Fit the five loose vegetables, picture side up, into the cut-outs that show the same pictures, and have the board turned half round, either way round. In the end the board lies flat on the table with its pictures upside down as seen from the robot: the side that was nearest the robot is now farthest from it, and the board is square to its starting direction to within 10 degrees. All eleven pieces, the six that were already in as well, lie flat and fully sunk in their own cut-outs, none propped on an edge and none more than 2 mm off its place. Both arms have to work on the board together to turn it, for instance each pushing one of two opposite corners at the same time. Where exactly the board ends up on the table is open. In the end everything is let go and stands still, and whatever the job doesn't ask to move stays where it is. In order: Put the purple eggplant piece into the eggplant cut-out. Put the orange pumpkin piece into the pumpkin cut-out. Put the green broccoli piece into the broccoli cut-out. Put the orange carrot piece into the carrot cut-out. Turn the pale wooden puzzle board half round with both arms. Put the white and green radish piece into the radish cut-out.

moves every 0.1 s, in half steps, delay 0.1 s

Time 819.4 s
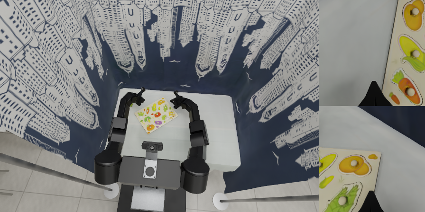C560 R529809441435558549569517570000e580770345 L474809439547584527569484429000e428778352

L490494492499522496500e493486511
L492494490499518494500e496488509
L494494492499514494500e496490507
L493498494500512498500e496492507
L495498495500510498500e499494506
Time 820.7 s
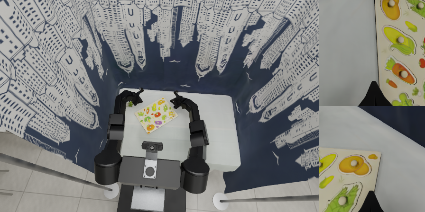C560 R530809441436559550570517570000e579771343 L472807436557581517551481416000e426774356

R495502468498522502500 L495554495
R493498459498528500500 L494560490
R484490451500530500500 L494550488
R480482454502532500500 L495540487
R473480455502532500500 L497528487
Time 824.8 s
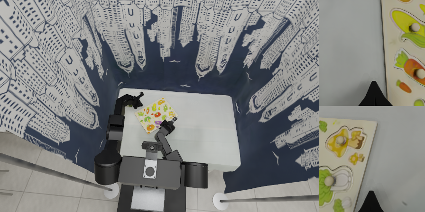C560 R528820395529573562573525437000e545801305 L472819435556581517552481417000e425774355

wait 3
R502502502 L501510496
R503506503 L502522492
R499510506 L505522485
R492510508 L507522479
R492508510e505494522 L514516476
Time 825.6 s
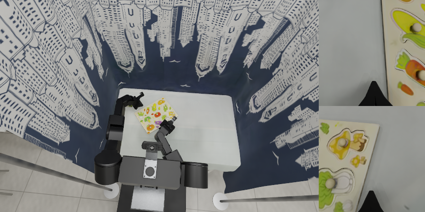C560 R529820396530571563575524438000e545801306 L472820435556581517552482416000e425775355

R491504512e507494524 L517510477
R494498517500494502500 L521510470497498497500
R505504513498494502500 L521510464497494497500
R512506511498490500500 L525510461497492495500
R514506511498488502500 L528510457497492493500
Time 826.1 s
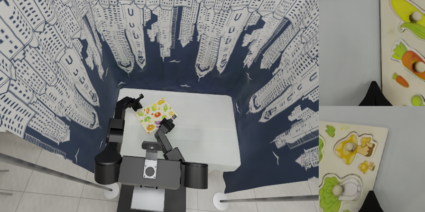C560 R528820400528572564576525440000e547800309 L471821431553582519556483419000e425780349

R516506510498486502500 L528508459497488493500
R519506508498484502500e554494506 L524510456497486495500
R520506511498482502500e558492507 L527508455497486493500
R522506513498480500500 L525508454497486493500
R518508510498482502500 L527508455497486493500
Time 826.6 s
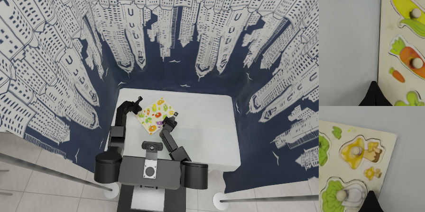C560 R531820404517572568584524452000e557799312 L470821425551582527567482428000e427788338

R514508509498484502500 L526508459497486493500
R511508505498492502500 L526506467497492493500
R512508503498494502500 L525506471497494495500e509516471
R507508506497490503500 L521506472497492497500e504514472
R509510506497490503500 L522506468497494497500
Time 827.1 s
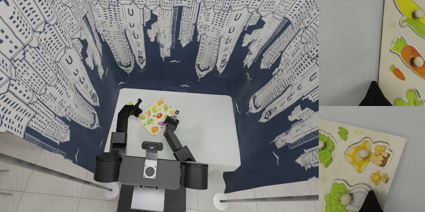C560 R532820407509571570590524463000e564797312 L471821420549581532575480437000e430794330

R508510502497494503500 L518508473
R503510503498494502500 L516510475497496495500
R499510506496492501500 L516510475497492495500
R502510502496494501500 L518510475497494493500
R504510499 L521510480
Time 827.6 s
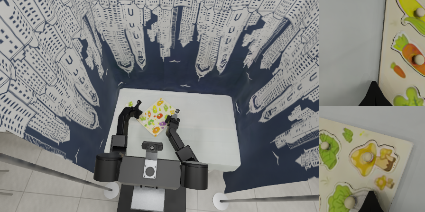C560 R533820409504571570592524470000e567796313 L471821417547581535579480442000e430796326

R503510495 L520510484
R501510494 L520512484
R501510494 L520512484
R501508496 L520512484
R501508496 L515510487
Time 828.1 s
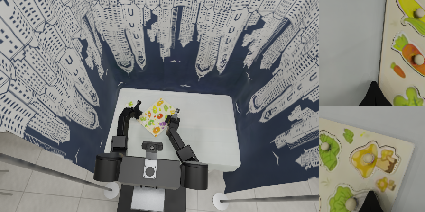C560 R533820409503571570593524471000e568796313 L471821417547580536579479443000e431796325

R501506496 L515508489
R501506496 L512506490
R500504498 L512506492e498500500
L509504496
L507504495
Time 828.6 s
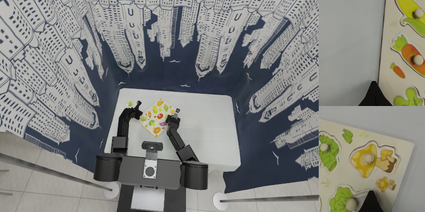C560 R533820410503571570592525471000e568796313 L472821416548580536579478443000e431797324

R498502500 L505504497
L503504497
R496502499 L500504498
R496502499 L500504498
R496502499 L500504498
L500504498
L498504498
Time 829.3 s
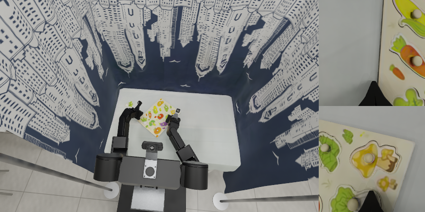C560 R534820410503572570592525470000e568796313 L472821416548580535579478443000e431797324

L498504498
L498504498
L498504498
L498504498
R500488498504502499500 L498504500
R503474497507504497500 L498504498
R512470484507514497500 L498504498
R521470472506522499500 L494504501
R520478466503524503500 L494504501
